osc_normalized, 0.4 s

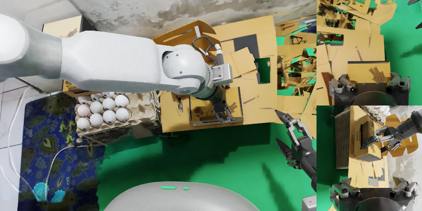R 364 -257 274, 74 46 -48, 52 6 85, 97. L 441 -141 215, 7 -27 -96, -99 -13 -3, 87. Camera 161 -203 1006, 32 33 -89, 10 -94 -32

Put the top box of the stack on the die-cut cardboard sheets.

[0.000, 0.000, 0.000, 0.000, 0.000, 0.000, -1.00, -0.003, -0.001, -0.027, 0.002, -0.004, -0.004, -0.74]
